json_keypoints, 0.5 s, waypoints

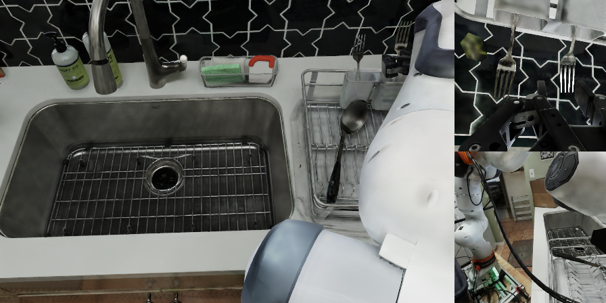R 268 -709 226, 66 -51 -55, 58 81 -5, 38. Camera 138 -32 778, 37 -38 -85, -74 -67 -2
{"arm": {"points": [188.2, -648.1, 291.7, 250.6, -732.7, 227.0, 284.4, -685.6, 224.1]}}

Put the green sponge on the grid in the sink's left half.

{"arm": {"points": [322.1, -585.8, 291.0, 385.4, -648.0, 205.2, 393.5, -592.8, 190.5]}}
